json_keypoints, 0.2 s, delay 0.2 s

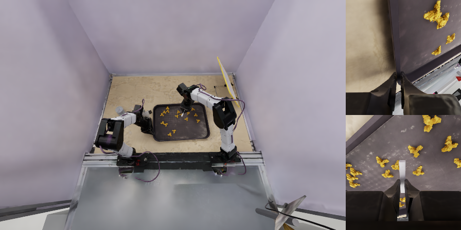R 334 -57 65, 16 -3 -99, -51 -86 -6, 8. L 187 176 23, 1 -52 -85, 3 -85 52, 8. Camera -153 43 962, 45 -1 -89, -3 -100 0
{"right": {"points": [315.2, -53.4, 183.4, 341.5, -44.9, 65.8, 327.3, -68.7, 64.2]}, "left": {"points": [186.0, 238.7, 125.2, 187.4, 164.0, 30.3, 186.6, 187.5, 15.8]}}

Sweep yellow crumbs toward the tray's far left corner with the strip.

{"right": {"points": [323.7, -172.3, 186.8, 357.3, -153.5, 72.7, 357.5, -173.5, 71.2]}, "left": {"points": [186.0, 238.7, 125.3, 187.3, 167.3, 28.3, 186.7, 184.3, 17.9]}}
